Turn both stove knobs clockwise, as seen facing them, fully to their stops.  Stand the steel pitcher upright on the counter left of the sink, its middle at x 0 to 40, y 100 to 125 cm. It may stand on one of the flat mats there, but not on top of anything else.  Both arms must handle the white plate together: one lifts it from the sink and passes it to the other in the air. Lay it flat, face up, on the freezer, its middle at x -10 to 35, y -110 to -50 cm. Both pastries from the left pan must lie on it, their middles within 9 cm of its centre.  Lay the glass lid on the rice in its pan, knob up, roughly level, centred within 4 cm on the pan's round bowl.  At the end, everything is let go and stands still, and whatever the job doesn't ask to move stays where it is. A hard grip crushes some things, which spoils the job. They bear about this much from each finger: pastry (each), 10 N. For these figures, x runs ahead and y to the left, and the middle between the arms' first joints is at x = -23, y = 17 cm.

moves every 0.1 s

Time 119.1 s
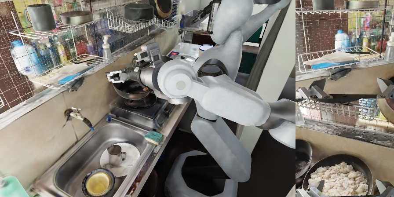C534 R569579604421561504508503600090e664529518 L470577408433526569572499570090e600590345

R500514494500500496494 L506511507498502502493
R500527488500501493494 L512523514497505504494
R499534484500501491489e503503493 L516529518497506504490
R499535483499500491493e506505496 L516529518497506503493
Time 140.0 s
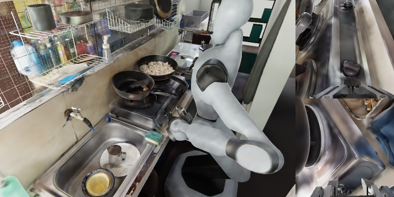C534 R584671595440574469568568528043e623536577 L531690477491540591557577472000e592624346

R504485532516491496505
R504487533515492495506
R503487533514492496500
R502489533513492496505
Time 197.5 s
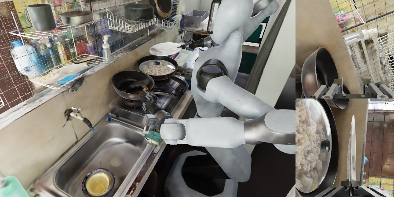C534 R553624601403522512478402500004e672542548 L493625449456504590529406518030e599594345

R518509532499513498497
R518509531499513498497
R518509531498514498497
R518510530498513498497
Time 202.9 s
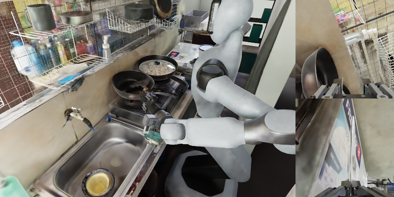C534 R595681668472523593494403522004e663583588 L493625449456504590529406518030e599594345

R500507499
R500508498
R500500500500500500497
R500500500
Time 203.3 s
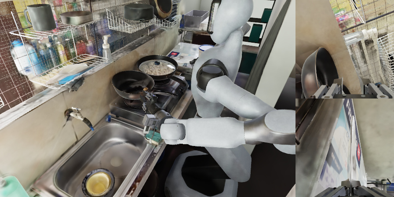C534 R595681668472522593494403522003e662584588 L493625449456504590529406518030e599594345

hold
R498501499
R499501498500500500525
R499501498500500500525
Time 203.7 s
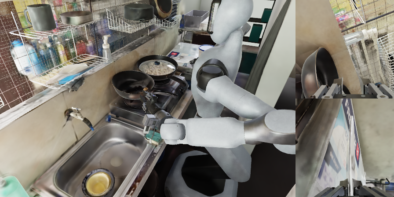C534 R595680668472522593494402521016e663582588 L493625449456504590529406518030e599594345

R501507490491500498519
R504510483483500495505
R505504482483500494500
R504505481483500494500
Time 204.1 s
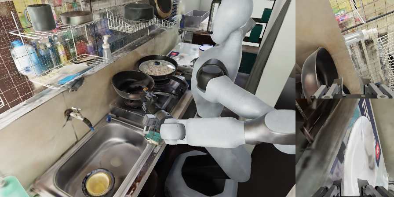C534 R597685662475544586487410543028e666574582 L493625449456504590529406518030e599594345

R504491482485500496500
R504476484488500497500
R503470485490499497500e502458472
R502469484490499497500e497458473
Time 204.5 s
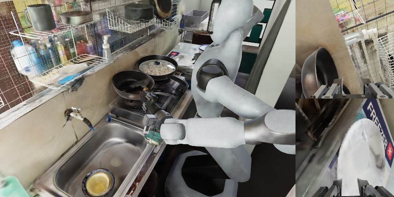C534 R600676656477561576483420558028e669560572 L493625449456504590529406518030e599594345

R501482490495500498500
R499494497
R500504496
R501503498
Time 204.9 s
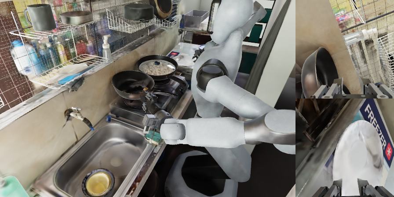C534 R599672654478562575482422560028e669555569 L493625449456504590529406518030e599594345

R501503498
R501503498
R500502498
hold
hold
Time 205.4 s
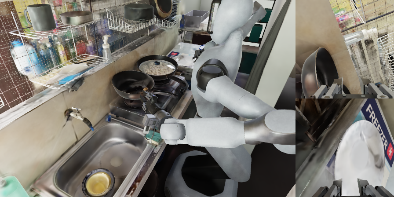C534 R599673654478563575482422560028e669554568 L493625449456504590529406518030e599594345

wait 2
R490492493497497499505
R480485486493494498505
R474477485493493498508
R473477485494493498506
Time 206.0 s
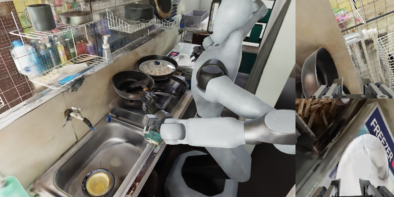C534 R592668648475570566475429566035e668550565 L493625449456504590529406518030e599594345

R473478484494493498508e490481491
R474479484494493498506e488480492
R475479484494493497508
R474479484493494497506
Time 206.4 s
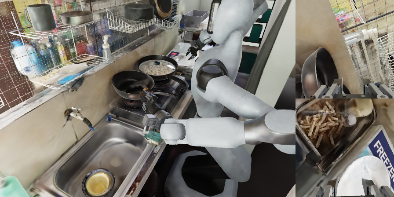C534 R581661640472578556466438571044e664544562 L493625449456504590529406518030e599594345

R474478485493494498508
R474477486494493498506
R475479485494494498507
R475480485494494498505e488489499
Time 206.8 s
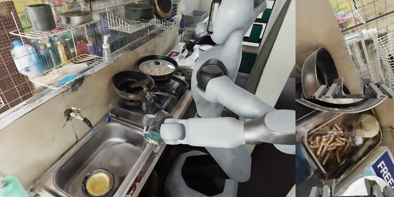C534 R571653631470585544458447574053e662541561 L493625449456504590529406518030e599594345

R475481483495494498506e487489499
R475482483495494498500
R475485480494494498506
R475485480495495499500
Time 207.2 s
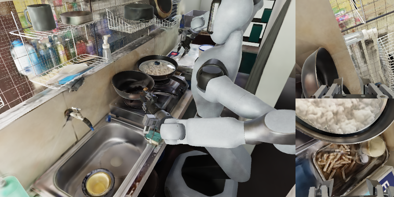C534 R561647622469589533450455574060e657538562 L493625449456504590529406518030e599594345

R475487478495495499505
R476489477495495498500
R476490477495495498500
R476491476495495498500
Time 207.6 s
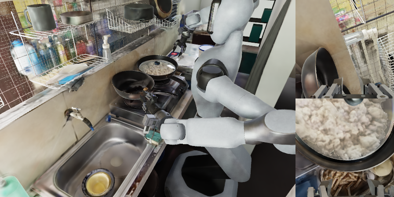C534 R551644612470592523444463574063e652536565 L493625449456504590528406518030e599594345

R477492475495495499500e481490501
R477494474496495499500e480489500
R479495474497496498500
R479496473496496498500
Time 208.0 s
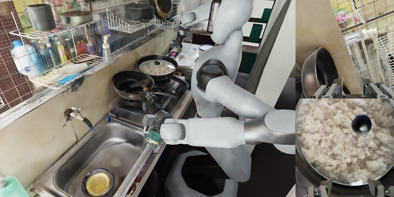C534 R542642600470594515438469573063e644533566 L493625449456504590528406518030e599594345

R479497473496496499500
R479498473496496499500e477489498
R479498472496496498500e474487495
R479498474498496498500
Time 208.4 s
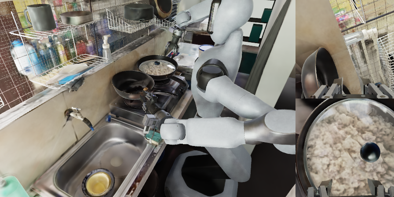C534 R534641588472596507434475571063e635530566 L493625449456504590528406518030e599594345

R480498472497496499500
R479498471496496499500
R479498472496497499500e473489493
R479498473497497499500e471487489
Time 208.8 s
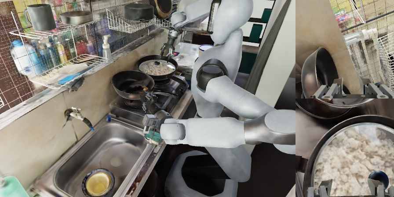C534 R526641575473596500430481569063e626527565 L493625449456504590528406518030e599594345

R479499474498496498500
R479499472497496499500
R479498471496496499500
R479498472496496499500
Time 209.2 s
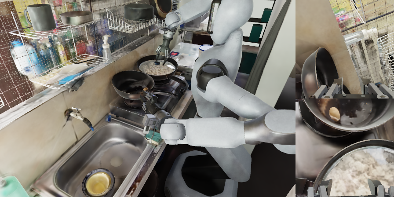C534 R518641563475597493427486566063e616525564 L493625449456504590528406518030e599594345

R478498472497496499500e471493490
R479498472497496498500e471493487
R479498472497496498500
R478499472496496499500
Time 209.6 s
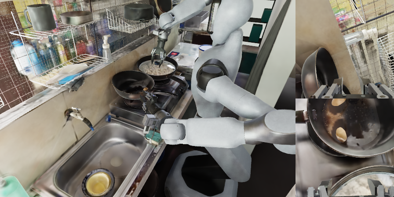C534 R509641551478597487423491563063e605524561 L493625449456504590528406518030e599594345

R478500472496496499500
R478500471496496499500
R479508473496496499500e471503496
R480516477496496499500
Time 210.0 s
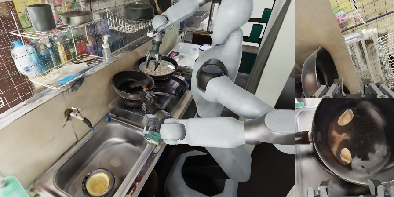C534 R501643539480596479419496559063e594525560 L493625449456504590528406518030e599594345

R487523487497497499500
R491523493
R495520496499499500500
R497510497
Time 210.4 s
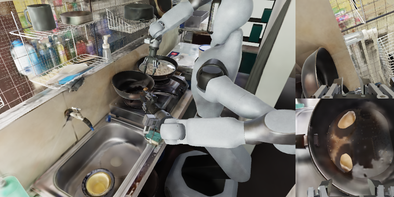C534 R498652536481595476418498558063e586529562 L493625449456504590528406518030e599594345

R498509499e495508510
R497510500500499500500e494509511
R498510499
R496507499
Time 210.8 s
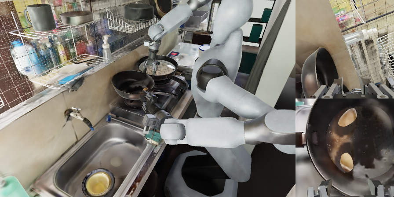C534 R498656536482595476418499557063e584531565 L493625449456504590528406518030e599594345

R497506500499499500500
R498505500
R498505501
R498505501
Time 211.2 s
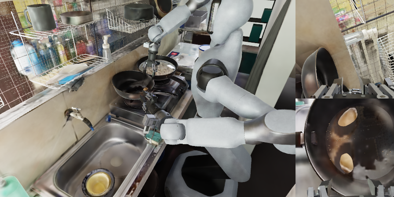C534 R497658536483595475418500557063e583533566 L493625449456504590528406518030e599594345

R498505501
R498504501e499505507
R499502500e500505506
hold
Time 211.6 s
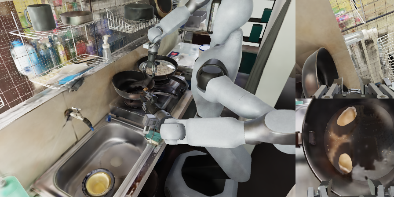C534 R497659536482595475418500557063e582534568 L493625449456504590528406518030e599594345

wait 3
R499501499
R498502498
R498503496
R498502496
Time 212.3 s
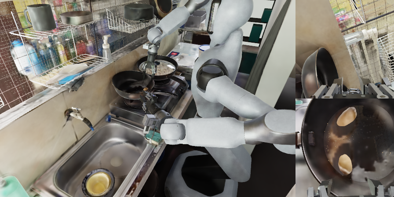C534 R496660535482595475417500556063e581535567 L493625449456504590528406518030e599594345

R498502496
R497502495499501500500
R497503495
R497502497
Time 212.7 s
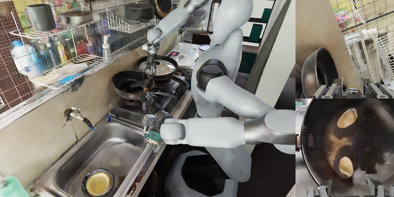C534 R496661534483595474418500557063e580535567 L493625449456504590528406518030e599594345

R497501496
R496501495500501500500
R496502495e497504503
R496501497e498504504
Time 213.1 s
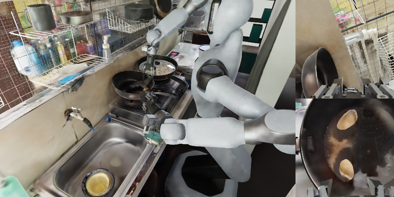C534 R495662532483595475418501558063e578536568 L493625449456504590528406518030e599594345

R496501497
R496501496500501500500
R497502495
R497501496
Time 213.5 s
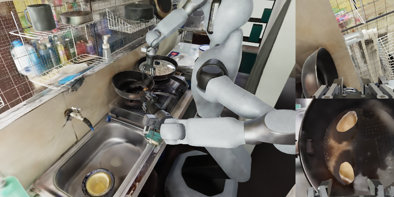C534 R494663531483595475419501558063e577537568 L493625449456504590528406518030e599594345

R496501497
R496502496
R496502495500501500500
R497501496
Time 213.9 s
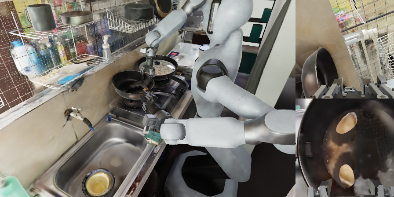C534 R493664529483595475419501559063e576537567 L493625449456504590528406518030e599594345

R497501496
R496502496499501500500
R496503496499502500500
R497502497
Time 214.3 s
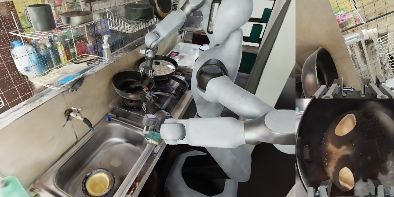C534 R492665528483595475420502560063e574538567 L493625449456504590528406518030e599594345

R498502496
R498503496500501500500
R498504495500502499500
R499503496
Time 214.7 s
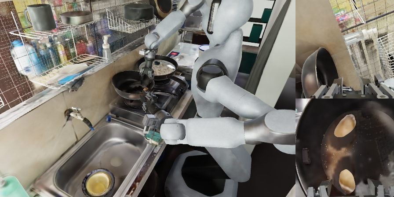C534 R492667527483595475421502562063e573539567 L493625449456504590528406518030e599594345

R498503497499501500500
R497503498499502500500
R497504497
R497502498500502500500
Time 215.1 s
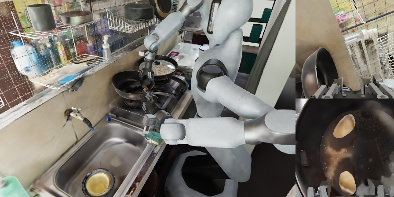C534 R491669527483595475423503564063e572540567 L493625449456504590528406518030e599594345

R498503497
R498504497499502500500
R498505497499503499500
R499503498
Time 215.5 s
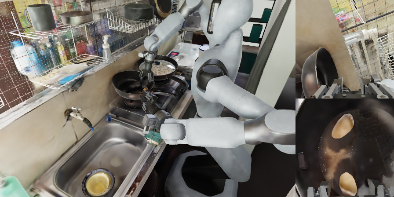C534 R491670526483595475425504566063e571541567 L493625449456504590528406518030e599594345

R498503498
R497504498500502500500
R498505497499503500500
R498503497
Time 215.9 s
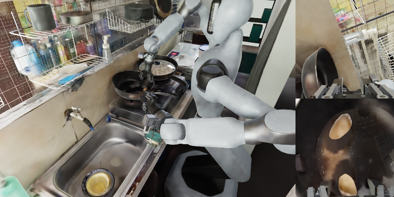C534 R490672526483595475427505568063e569541567 L493625449456504590528406518030e599594345

R499503498
R499504498499501499500
R499505498
R498503498
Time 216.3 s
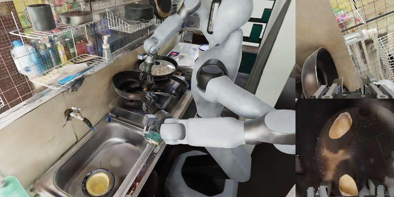C534 R490674525484595474428506569063e568543567 L493625449456504590528406518030e599594345

R498502499501501501495
R498502499501501502495
R500501498500500501495
R500500498500500501495
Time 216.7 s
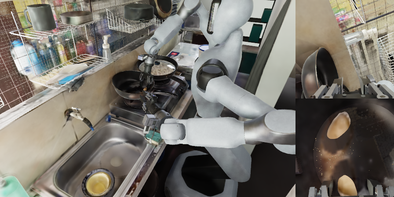C534 R490675525482595475428504570058e568543567 L493625449456504590528406518030e599594345

R500500499501500501495
R500499498501500501495
R499499498501500501495
R499500498501500501495
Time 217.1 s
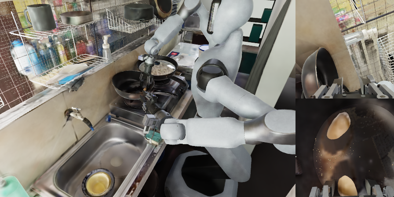C534 R490675525480595477428502570051e568542567 L493625449456504590528406518030e599594345

R499500499502500502495
R499499499502500502495
R499499498501499502495
hold
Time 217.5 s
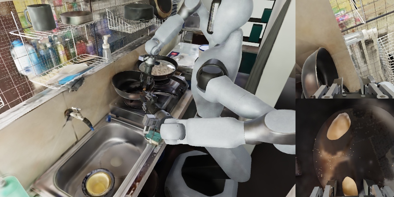C534 R489675525479595478428500569045e568542567 L493625449456504590528406518030e599594345

R499501500501500501500
R499502500
R500504500
R500506499
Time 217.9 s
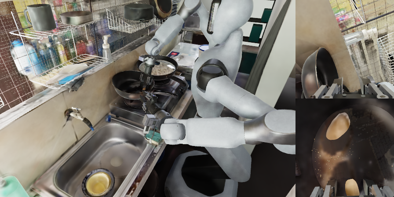C534 R489676525478595478428499569044e568542567 L493625449456504590528406518030e599594345

R500505500
R500500500
R500500500
hold
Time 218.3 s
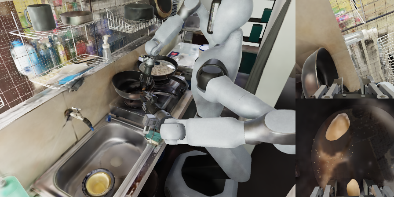C534 R488676525478595478428499569044e568542567 L493625449456504590528406518030e599594345

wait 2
R500502500
R500502500500500501495
R500501500500500501495
hold
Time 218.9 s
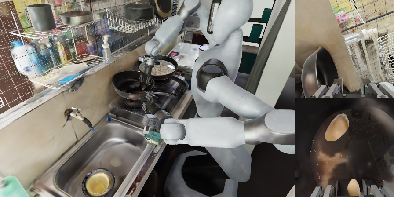C534 R488676525477595479428498569042e568542567 L493625449456504590528406518030e599594345

R502501500
R502501500
hold
R501499500
R501496500
R502491500
R501486499
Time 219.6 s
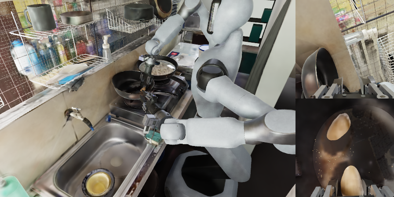C534 R489674525478595479428499569042e569541566 L493625449456504590528406518030e599594345

R500489499
R499495499
hold
R499498500
R499498500
R499498500
R499499500
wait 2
R502485498
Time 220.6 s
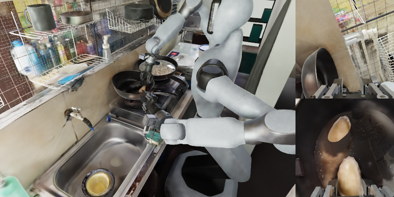C534 R490672524478595479428499569042e571540566 L493625449456504590528406518030e599594345

R504471497499500500500
R504464499
R505465502499500500500
R506466504e523479487
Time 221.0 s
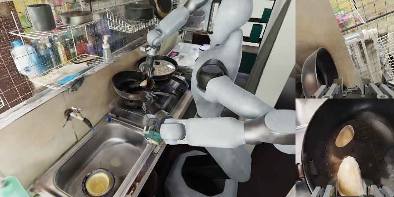C534 R492658524478595476428501569042e580534565 L493625449456504590528406518030e599594345

R506466507e523478484
R508468512501501501500
R510469514
R513475519500504500495e527485489
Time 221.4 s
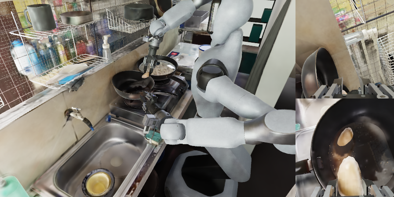C534 R496645528477594476429500570041e590527561 L493625449456504590528406518030e599594345

R515481524500505500508e526485486
R518490530501506500500
R518496532501507500500
R519500531501508500500e520493495
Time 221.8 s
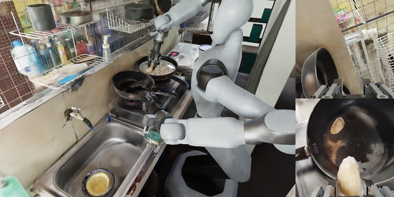C534 R502640538475594478435500576041e599524560 L493625449456504590528406518030e599594345

R519501531501508500500e518492490
R519501532501508500500
R519501531500508500500
R519500531500508500500e515496495
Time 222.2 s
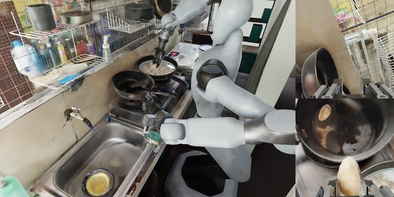C534 R510640552472594482445499583041e608522558 L493625449456504590528406518030e599594345

R518500532500508500500e513495491
R519501532501508499500
R519501532500508499500
R519500531500508500500
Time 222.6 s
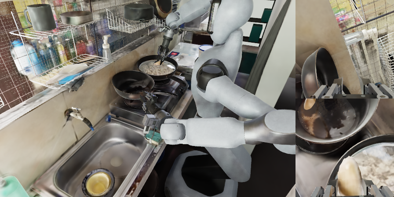C534 R517641565471594485454500589041e614521557 L493625449456504590528406518030e599594345

R519500532500508500500e512499496
R519501531500507500500e509498494
R519501532501508500500
R518499533501508500500
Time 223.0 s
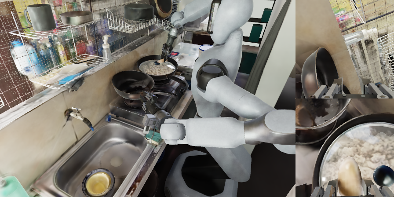C534 R525641577469594488464500593041e619521556 L493625449456504590528406518030e599594345

R518499533501508500500
R518499533500508500500
R518499533500508500500
R518499534501508500500
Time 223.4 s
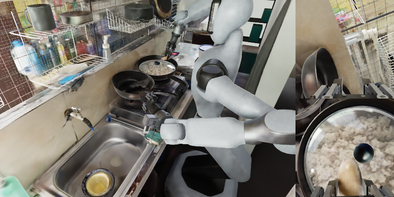C534 R532641590468594492474500597041e623522557 L493625449456504590528406518030e599594345

R518499533501508500500e504500499
R518499533500508500500e503500500
R518499533500508500500
R518499534501508501500
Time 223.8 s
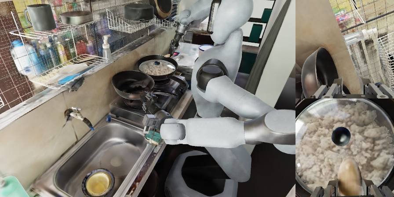C534 R540641602467594495485500599041e625523558 L493625449456504590528406518030e599594345

R519499533501508500500
R519499533500508500500
R518499533500508500500
R519500534501508500500
